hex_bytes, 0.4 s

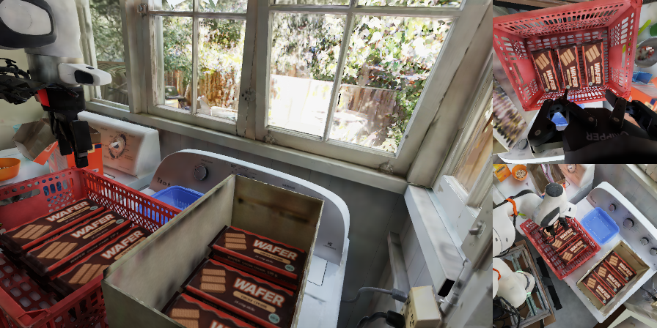R -363 243 503, 0 100 -1, -79 0 61, 88. Camera 482, 4 38 92, 99 -11 0

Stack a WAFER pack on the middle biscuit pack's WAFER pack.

8959769D68107FE683002
